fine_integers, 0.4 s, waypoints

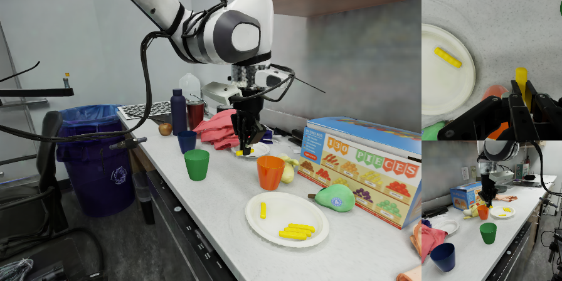R 599 -18 122, 2 3 -100, 34 94 4, 11. Camera 178 -342 357, 63 69 -37, 73 -68 -1
59865,-1767,12211,5431,30756,602,1118

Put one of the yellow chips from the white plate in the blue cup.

61776,15089,13226,2738,31313,37,0
